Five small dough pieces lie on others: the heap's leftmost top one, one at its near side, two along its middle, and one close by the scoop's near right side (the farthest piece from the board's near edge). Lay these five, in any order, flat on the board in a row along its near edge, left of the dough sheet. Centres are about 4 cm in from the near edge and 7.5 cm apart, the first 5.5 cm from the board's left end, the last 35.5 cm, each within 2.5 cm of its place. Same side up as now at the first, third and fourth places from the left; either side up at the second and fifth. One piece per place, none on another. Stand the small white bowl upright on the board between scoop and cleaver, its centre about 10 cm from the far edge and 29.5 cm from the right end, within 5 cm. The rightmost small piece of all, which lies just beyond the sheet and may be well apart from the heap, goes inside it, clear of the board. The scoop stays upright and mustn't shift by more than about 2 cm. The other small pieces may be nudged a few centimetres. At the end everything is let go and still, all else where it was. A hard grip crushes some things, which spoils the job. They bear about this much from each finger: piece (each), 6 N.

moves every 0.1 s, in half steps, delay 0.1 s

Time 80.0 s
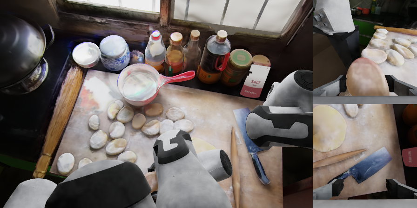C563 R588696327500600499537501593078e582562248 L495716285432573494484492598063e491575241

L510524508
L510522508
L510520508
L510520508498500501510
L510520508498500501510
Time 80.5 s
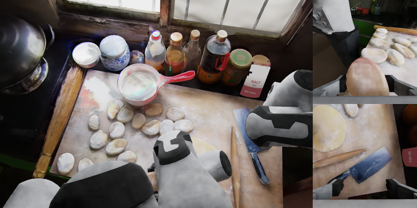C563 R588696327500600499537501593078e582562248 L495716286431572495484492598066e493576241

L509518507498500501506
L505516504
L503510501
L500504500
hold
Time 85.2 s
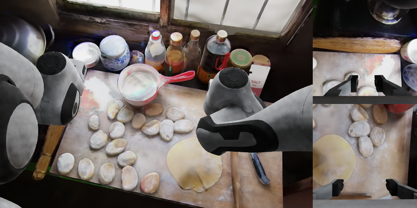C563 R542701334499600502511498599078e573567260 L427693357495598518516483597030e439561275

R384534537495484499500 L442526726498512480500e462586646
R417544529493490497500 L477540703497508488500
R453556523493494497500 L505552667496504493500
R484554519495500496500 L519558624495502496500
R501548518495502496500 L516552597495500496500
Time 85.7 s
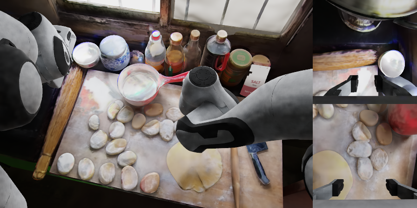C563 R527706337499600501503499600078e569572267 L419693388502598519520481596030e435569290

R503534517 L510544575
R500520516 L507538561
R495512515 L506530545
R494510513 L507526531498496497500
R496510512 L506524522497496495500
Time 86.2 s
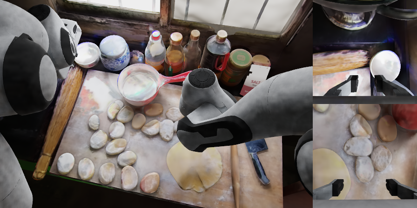C563 R528709337499600500503500600078e569575270 L420697396502598518521482596030e435575298

R496510512 L508522516497496495500
R497510511 L507520515497496495500
R498508508 L507520515
R500506504 L504520514
L500516512
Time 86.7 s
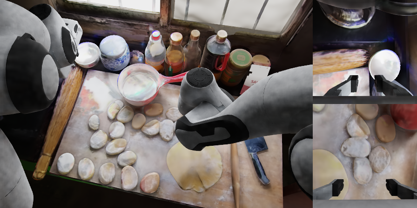C563 R527711339500600500504500600078e568576271 L421698397503598517520482596030e435577299

L498510508
R502496499 L498502504
R501496497
R501496497 L501494497
R501496497 L501494495
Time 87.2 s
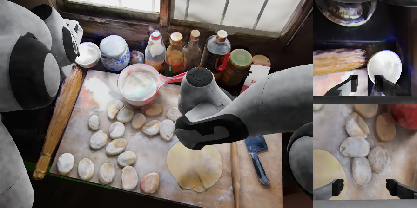C563 R527711339500600500504500600078e568576272 L420700399504598517519482597030e435579301

R501496497 L501494495
R499496498 L501494495
R499496498 L501494495
R499496498 L501494495
R499496498 L501494495
R499496498 L501496495
R501496497 L501496495
R502496499 L500498493
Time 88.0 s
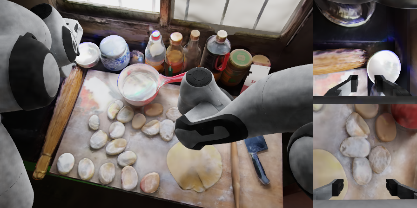C563 R527711339500600499504501600078e568576272 L420699399504598517519482597030e435578301

R502496499 L500500493
R502496499 L501502495
R502496499
hold
hold
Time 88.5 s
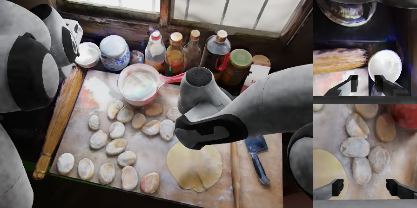C563 R527711339500600500504500600078e568576271 L421699398504598517519483597030e435578300

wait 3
R502504496 L500504504
R502506496500504500500 L501510509
R502508496500506500500 L502514511
R504510495500508500500 L502520515
R502510496500506500500 L502522515
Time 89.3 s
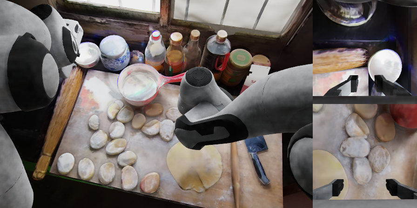C563 R527711339500600499506501600078e568576271 L421699398505598517519483597030e435578300

R503510498500506500500 L501528518
R504512500501506502500 L501530521
R504514500501506502500 L499532526
R504514500501506502500 L500534531
R504516500501506502500 L500532531
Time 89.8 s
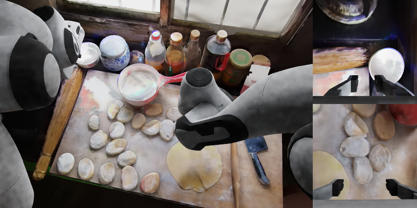C563 R528711338501600499510501599078e568576271 L422702398505599516520483597030e435579301

R502516499501506502500 L500532531
R500518500501508502500 L499534529
R500518500503508501500 L499534529
R498520501504508502500 L497536530
R498518501502506503500 L499534529
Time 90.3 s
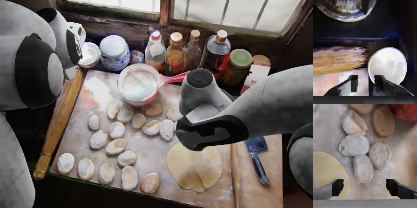C563 R529712337501600498515501599078e568576271 L422705399504599516520483597030e435581303

R497522502 L499534529
R498524504 L498534527
R496528505 L498534527
R496532505502502503500 L497536525
R494536506 L497536525
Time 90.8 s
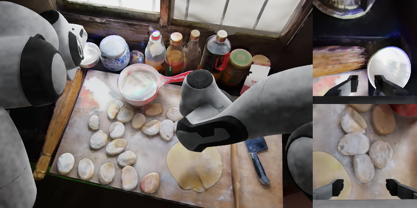C563 R529713337502600498516502599078e568576272 L422708400504599516520483597030e435584305

R494538506 L497538525
R492538507505502504500 L496536524
R492540510505500504500 L496536524
R493540511 L496536524
R493540511 L496534524
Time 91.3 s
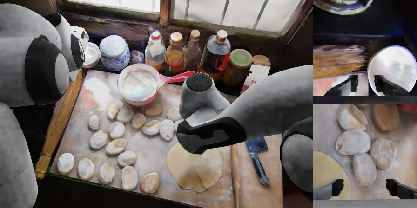C563 R529716336502600498517501599078e567578273 L423711401504599516520484597030e435586307

R495540510 L495530522
R496540509 L495524522
R495536510 L493520520
R495532510 L493516520
R493526511 L493516520
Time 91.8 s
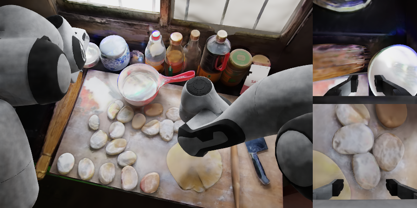C563 R529719335502600498517501599078e567579274 L423713401504599516520484597030e435588308

R492522514 L493516520
R492520514 L494516517
R492520514 L497514514
R494520513 L498508508
R496516509 L499502503
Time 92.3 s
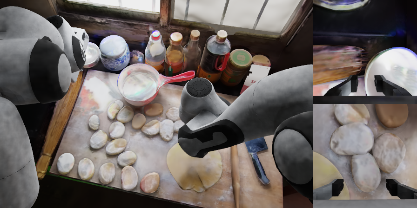C563 R529720336501600500517500599078e566580275 L422715404504598517519483597030e435590310

R497510507
R499504503 L501494497
R501498502 L501494497
R500496500 L500494496
L501494495
L501494495
L501494495
L501494495
L501496495
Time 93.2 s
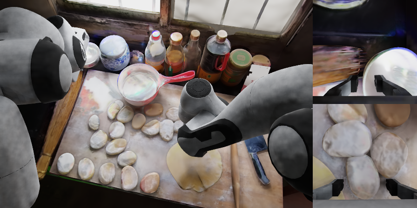C563 R528722337500600500517500599078e566582277 L422716404504598517519482597030e434590310

L501496495
L501498495
L500500493
L500500493
L501500495
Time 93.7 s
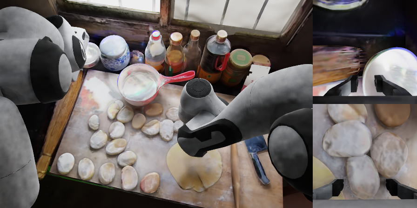C563 R528722337500600500517500599078e566582277 L422715404504598517519482596030e434590310

hold
hold
hold
hold
hold
R502498499500500500487 L499500503500500500470
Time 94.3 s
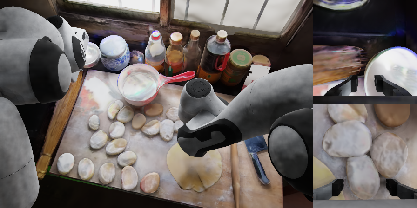C563 R528722337500600500517500599078e566582277 L422715403504598517519482597030e434590310

R502498499500500500487 L499500503500500500470
L499500503500500500485
R502498499500500500506 L498502501
hold
hold
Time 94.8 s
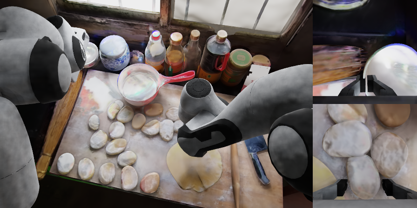C563 R528722337500600500517500599064e566582277 L422715403504598517519482597003e434590310

hold
hold
hold
R501498497500500500493
R502498499500500500493
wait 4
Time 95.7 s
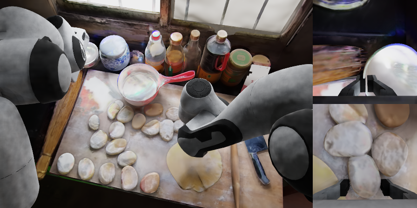C563 R529722337500600500517500599055e566582277 L422715403504598517519482597003e434590310

hold
hold
hold
hold
hold
R500500500498500501496
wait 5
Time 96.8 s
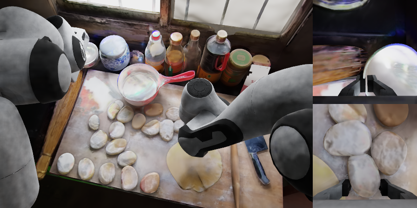C563 R529721337500600500517500599050e566582277 L422715403504598517519482597003e434590310

hold
hold
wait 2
R500502500499500498511
R500502500500500500511
R500502500500500500507
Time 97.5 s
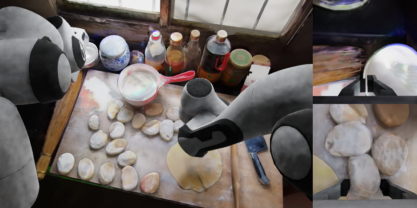C563 R529721337500600500517500599060e566581277 L422715403504598517519482597003e434590310

hold
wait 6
R498502501500500500494
R498502501500500500494
hold
hold
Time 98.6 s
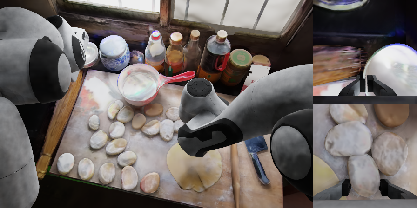C563 R529721337500600499517501599052e566581277 L422715404504598517519482596003e434590310

hold
hold
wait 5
R501500502500500500496
hold
hold
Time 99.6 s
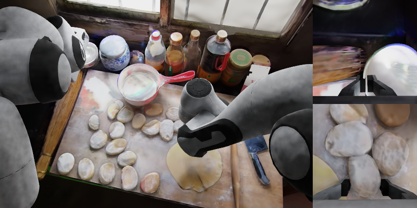C563 R529722337500600499517501599048e566581277 L422715404504598517519482597003e434590310

hold
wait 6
R501500502500500500506
R501500502500500500506
hold
hold
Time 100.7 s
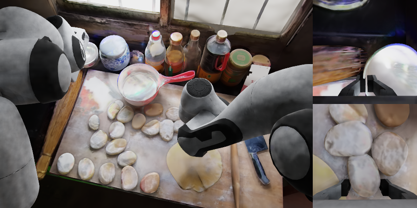C563 R529721337500600499517501599052e566582277 L422715404504598517519482597003e434590310

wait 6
R500500500500500500495
R500500500500500500495
hold
hold
hold
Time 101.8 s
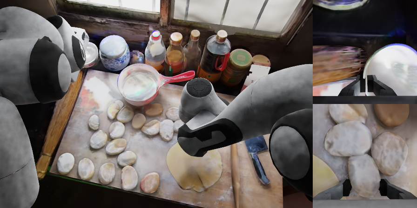C563 R529722337500600500517500599047e566582277 L422715404504598517519482597003e434590310

hold
hold
hold
hold
hold
R500500500500500500507
R500500500500500500507
R500500500500500500505
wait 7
R500500500500500500495
R500500500500500500495
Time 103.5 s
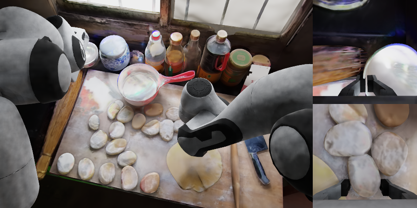C563 R529722337500600500517500599052e566582277 L422715404504598517519482597003e434590310

hold
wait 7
R502490499 L497480499
R503478498 L492460498
R505460497 L487436487
R509442495 L483414475
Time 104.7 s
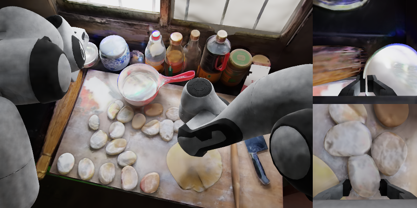C563 R529721337500600499517501599048e567580276 L421715403504599516519483597003e434588308

R541426482 L485386437
R575416466 L488366398503504501497
R619422442 L509380348503508501497
R652432423 L528402313504514500497
R668440411 L547430295509518499497
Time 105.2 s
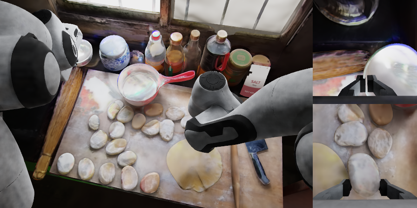C563 R541712335499600499517502599048e573574269 L419701392505599516522483596003e434577299

R669446408 L559452287512520500497
R655450412 L564462289513520499497
R643452416 L561466291513520499497
R619456426506500499500 L564464300513522499497
R600460438506500499500 L569464307513524502497
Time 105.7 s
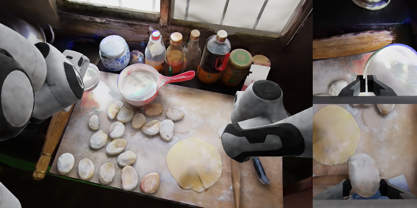C563 R572706323499600497517503599048e582566256 L433700358511597519533478592003e435564282

R571466451506500499500 L583464327512526504497
R546470461505500497500 L596466342511528507497
R522476470505500497500 L613468369510530508497
R505480478505500497500 L622472389511530510497
R499484482505502497500 L632476414509530511497
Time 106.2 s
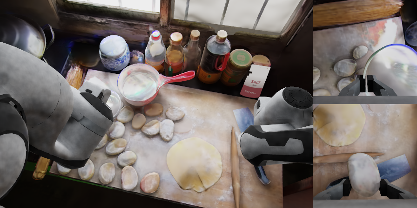C563 R582704318499600497517503599048e583562249 L456699332518596520547474584003e442558269

R498484485506502499500 L639480428509530511497
R499484487506502499500 L641484448508528509497
R499486487 L643488463507526508497
R500488488 L647494493507524508497
R503492493 L653500518506524506497
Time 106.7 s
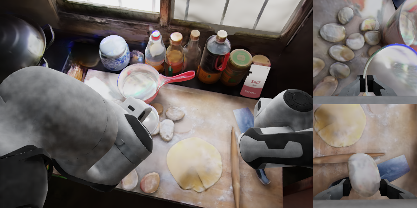C563 R582702317499600499517501598048e582561247 L487697321521596517564473572003e452559266

L652506547506522506497
L655510568506524506497e585536528
R500504504 L661510585505524504497e591544534
R498506504 L662512599505522501497
R498506504 L639512596505518501497
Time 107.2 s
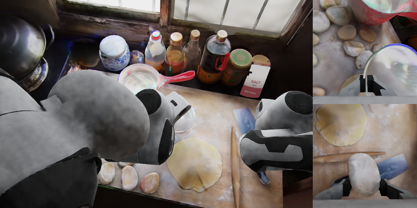C563 R582701316500600500517500598048e580560246 L516698331522596515575474561003e464564270

R496506505 L621512588503516501497
R498506504 L590516572503512501497
R498506504 L569514557503508501497
R498506504 L546516542
R498506504 L534516533
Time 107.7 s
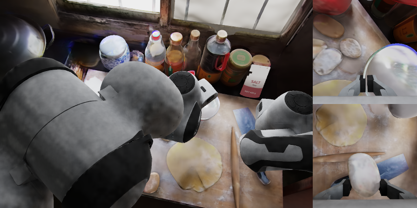C563 R582701316500600500517500599048e581560246 L533704343523596513580474554003e475573277

R498506504 L523516526
R499504505 L518514522
R500502504 L512502516
R501500506 L507492512
R502500503 L503482510
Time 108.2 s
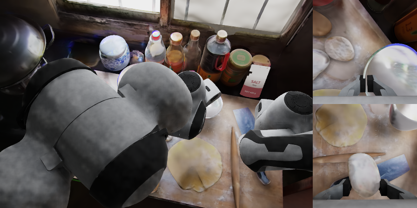C563 R582702316499600500517500598048e581561246 L536710346522597513580474554003e479578280

L501478506
L501476506
L500478504
L497480502
L496484498
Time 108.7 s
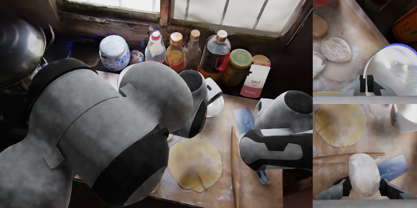C563 R582702317499600500517500598048e581561247 L537708348522596514581474553003e479578281

L495488496
L493496492
L492500491
L493502492
L497502495
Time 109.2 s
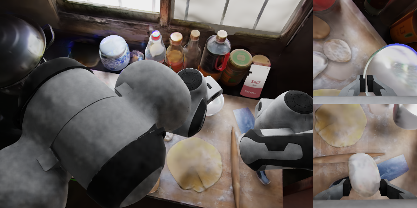C563 R582702317499600500517500598048e581561247 L536707347522596514580473554003e479577280

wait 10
L501506502
L502512503
L502518503
L503524505
L501524506
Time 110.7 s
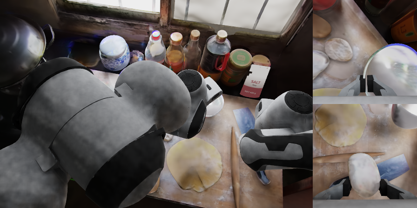C563 R582702316499600500518500598048e581561247 L537707347523596515580473553003e478577280

L500530504
L499532505
L499534505
L500534507
L500528507
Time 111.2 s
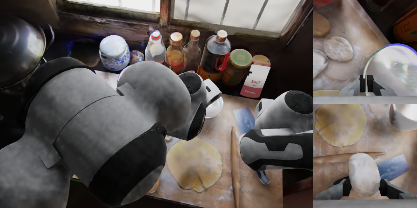C563 R582702316499600500517500598048e581561247 L536709346522596515580473554003e479578281

L502522508
L503518510
L503516510
L503516510500502500529
L503514510500502500529
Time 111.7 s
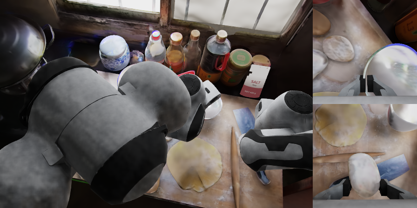C563 R582702316499600500517500599048e581561247 L536711346522596515580473554007e479579282

L505512509500502500524
L503512505
L501510502
L499506498
hold
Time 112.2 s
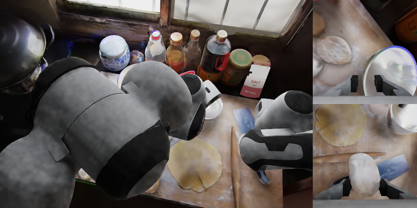C563 R582702316499600500517500599048e581561247 L537713347522596515581473553030e480580283

L498498497
L499496498
L499496498
L499496498
L499496498
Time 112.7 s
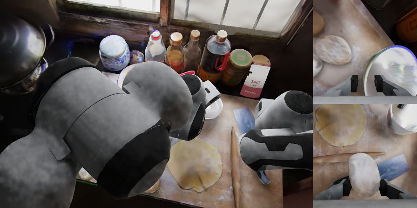C563 R582702316499600500517500599048e581561247 L537713347522596515580473553030e480581283

L499496498
L499496498
L499496498
L499496498
L499496498
L499496498
L499496498
L499496498
L498498497
L498498497
L498500497
L498500497
L498500497
L498500497
L498500497
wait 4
L495480496
L490460492
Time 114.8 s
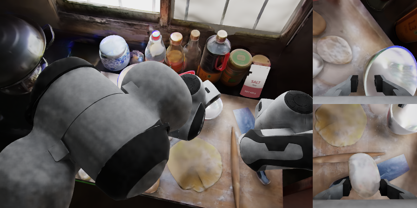C563 R582702316499600500517500599048e581561247 L536712347522596515580473553030e479579282

L478436483
L466418471
L437400454498504504540
L413390436494510506540
R484498516 L381394427488526514534
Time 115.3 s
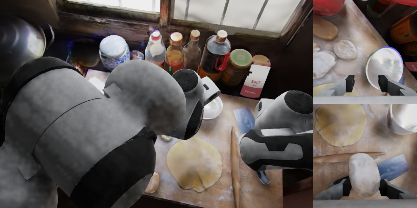C563 R582702317500600500517500599048e581561247 L531699343523596514581473552065e471570275

R468498533 L358402422485540521513
R440496567 L341410425482548525500
R418496596 L337414430483552526500
R401498622497500502500 L339418433484554524500
R392506635496502505500 L339420438487554522500
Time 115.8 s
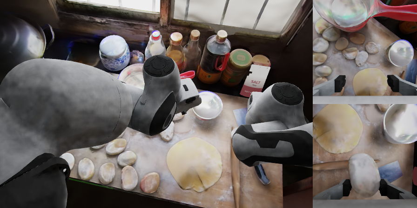C563 R572698325502600501517499599048e578562250 L505683329510599496595491529077e450557259

R396516637495502508500 L338422443489552516500
R401526634493502509500 L335422447491552512500
R416532620493502509500 L339424454492548507500
R428534606495502508500 L345426460493544504500
R447536586495502508500 L366436466497536502500
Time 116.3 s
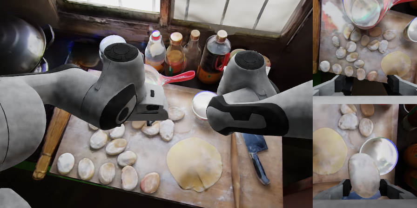C563 R554696345501600500517500599048e576567260 L478670318501599484600499496077e428554241

R461538568497502507500 L384444474499532503500
R477544547496502505500 L413460483502524503500
R489546532 L432470492503518505500
R495542522 L453484500503510505500
R497534518 L467492508504504507500
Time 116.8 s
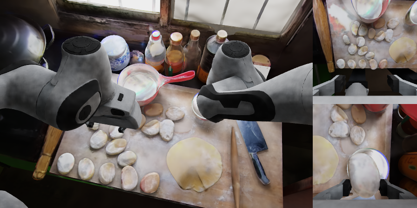C563 R549699351500600499517501599048e576572267 L464663313500598481598497481077e416557228

R496528516 L475496513504500507500
R494522517 L476498514504500507500
R495520515 L476498514504500507500
R495516510 L477498516504500507500
R497510507 L480496514503498505500
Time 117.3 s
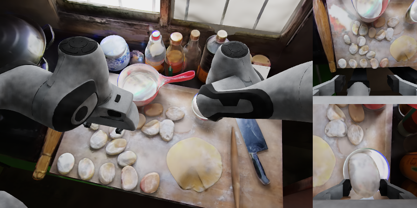C563 R549702353499600498517502598048e577575269 L463663313499598482598498479077e415557226

R498504501 L487496510
L495496508
R501494497 L499496505
R501494497 L502496503
R501494497 L502496503
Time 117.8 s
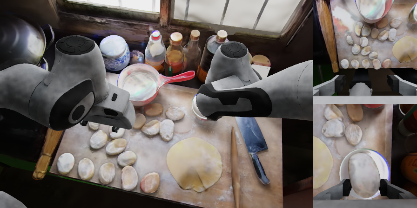C563 R549704354498600497518503598048e577576271 L460662314497598483598499480077e415557226

R501494497
R501494497
R501494497
R501494497
R501494497
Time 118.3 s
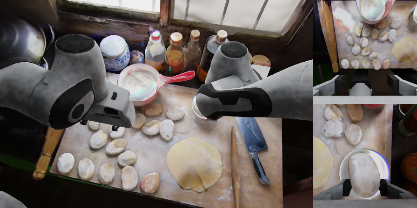C563 R549703354498600497518503598048e577576271 L460662314497598483598499481077e415557226

R500494496
R501496495
R500498493
R500500493
R500502493
